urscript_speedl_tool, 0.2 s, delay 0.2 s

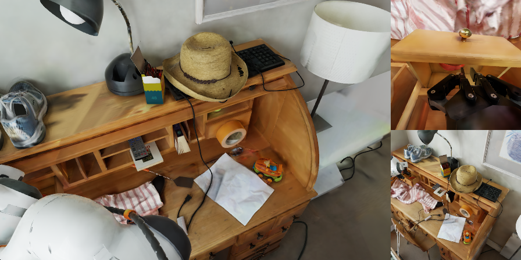R -568 784 392, -24 90 37, -87 -3 -49, 23. Camera 993, 0 74 67, 100 1 0

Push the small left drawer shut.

speedl(in_tool([0.062, -0.038, -0.121, 0.01, -0.01, -0.01]), a=5)
rq_move(192)
